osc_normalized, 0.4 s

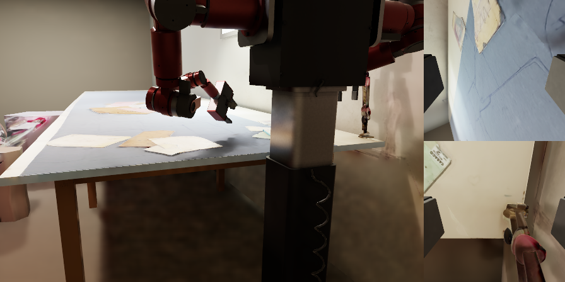R 298 -434 169, -3 -3 -100, 3 -100 3, 78. L 492 33 100, 47 -67 -57, -38 43 -82, 78. Camera -811 572 273, 92 -32 -21, -32 -95 0

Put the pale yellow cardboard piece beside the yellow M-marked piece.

[0.000, 0.000, 0.000, 0.000, 0.000, 0.000, -0.97, 0.098, 0.384, 0.068, -0.099, 0.081, 0.089, -1.00]
